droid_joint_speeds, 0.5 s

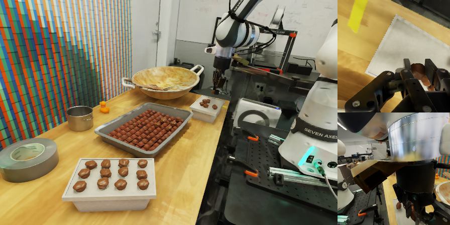R joints -27 2 -7 -149 2 151 -63, 366 -244 121, 0 0 -100, -47 88 1, 23. Camera 213 680 414, 35 -83 -43, -90 -43 9

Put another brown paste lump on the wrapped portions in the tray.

[0.00, 0.00, 0.00, 0.00, 0.00, 0.00, 0.00, 0.73]
